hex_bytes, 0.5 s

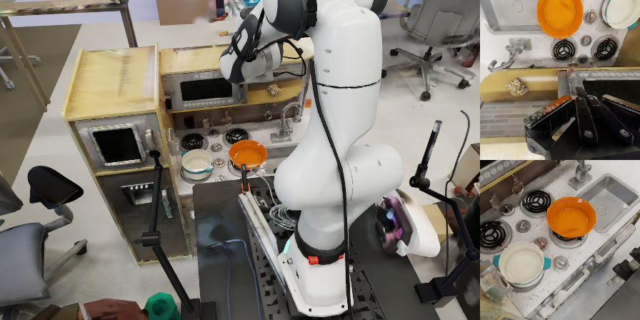R 3 734 1045, -9 93 37, -98 -2 -18, 1. Camera 1169, 0 74 67, 100 0 0

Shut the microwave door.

A1A7D76D7800800800B57
